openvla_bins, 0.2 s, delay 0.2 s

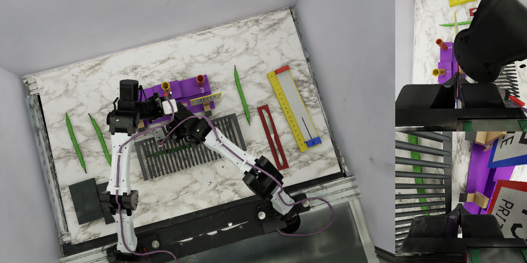R -71 -31 1298, -52 -1 86, -35 -91 -22, 0. L -103 -85 1172, 77 -18 61, 24 97 -2, 3. Camera 1342, 0 -11 -99

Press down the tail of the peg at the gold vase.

128 128 128 128 129 128 0 128 128 128 128 128 128 1
